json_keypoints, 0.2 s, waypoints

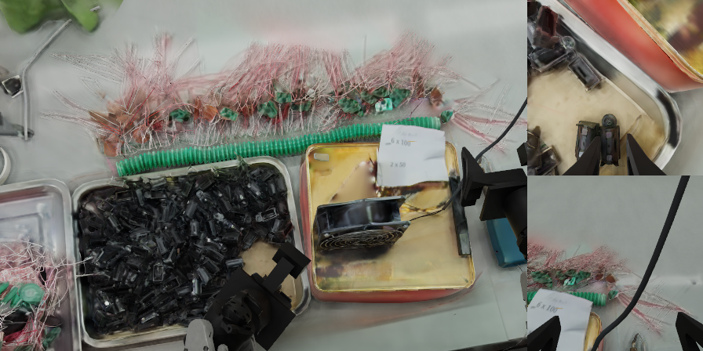R 441 -265 171, 92 -3 -38, -3 -100 1, 90. L 323 73 29, 30 -36 -88, -77 -64 0, 20. Camera 169 112 1022, 33 -6 -94, -17 -98 0
{"right": {"points": [330.4, -261.7, 216.8, 442.9, -210.6, 170.6, 439.8, -320.1, 172.0]}, "left": {"points": [286.3, 116.3, 135.3, 307.0, 60.2, 29.4, 338.0, 85.7, 29.5]}}

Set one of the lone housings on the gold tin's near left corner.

{"right": {"points": [331.4, -261.5, 219.0, 443.9, -210.6, 172.8, 440.8, -319.8, 174.2]}, "left": {"points": [285.7, 114.7, 134.4, 302.7, 55.2, 28.6, 341.4, 87.5, 28.6]}}
